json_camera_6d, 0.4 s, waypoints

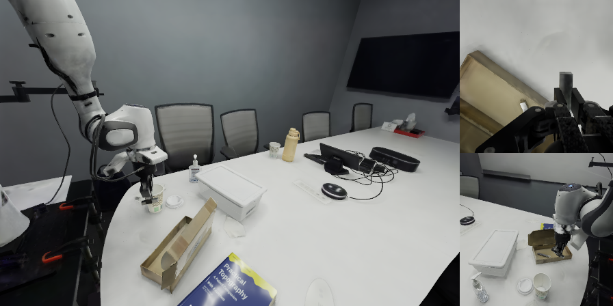R -304 175 695, -4 94 34, -27 -34 90, 13. Camera 648, 6 -90 -42
{"arm": {"position": [-0.304, 0.175, 0.695], "rotation": [-0.962, 0.058, -0.266, -0.269, -0.341, 0.901], "gripper": 0.013}}

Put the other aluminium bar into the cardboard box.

{"arm": {"position": [-0.175, 0.264, 0.745], "rotation": [-0.996, 0.076, -0.051, -0.077, -0.397, 0.915], "gripper": 0.000}}
